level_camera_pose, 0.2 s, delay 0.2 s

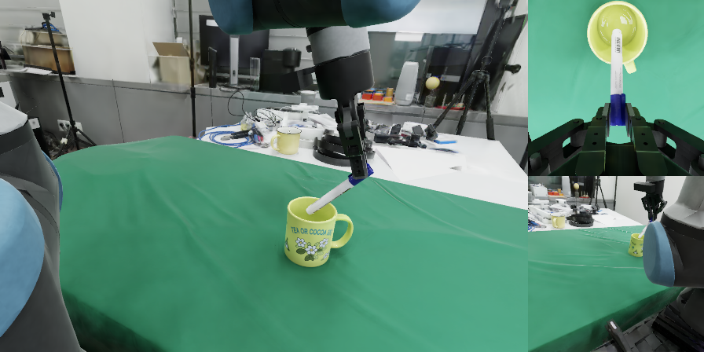R 153 158 402, 30 95 -11, 34 0 94, 16. Camera 352, 2 42 91, 100 -4 0
R538540350530595489534500594016

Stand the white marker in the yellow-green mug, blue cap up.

R535545352539591486534500594000
